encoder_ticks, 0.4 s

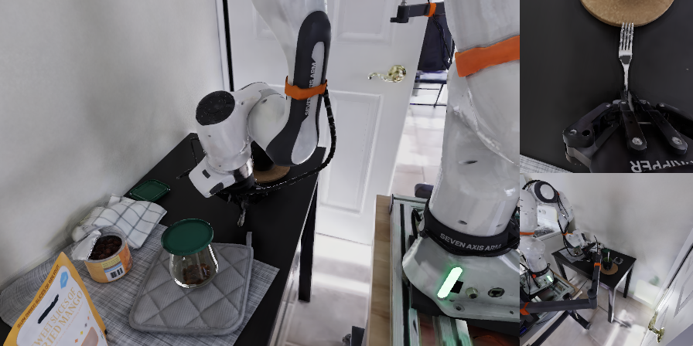R joints 8 22 -18 -144 -64 162 -46, 434 -107 20, 7 -40 -92, -99 -16 0, 7. Camera 168 501 541, 29 -79 -54, -95 -32 -4
2142,2293,1839,411,1317,3892,1523,7

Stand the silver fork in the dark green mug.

2142,2284,1839,406,1320,3889,1519,0
